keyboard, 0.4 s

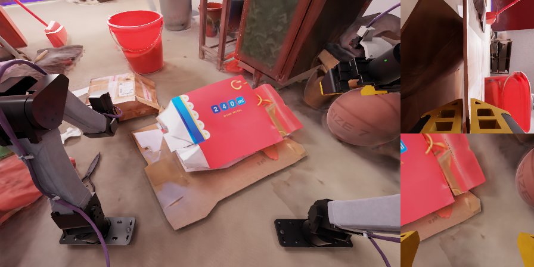R 377 248 350, 2 89 45, 100 -2 -1, 93. L -428 464 551, -56 26 78, -8 -96 26, 3. Camera 566, 0 77 64, 100 0 0

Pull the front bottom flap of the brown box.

L> d15 f3 s4 q3 j1 z21
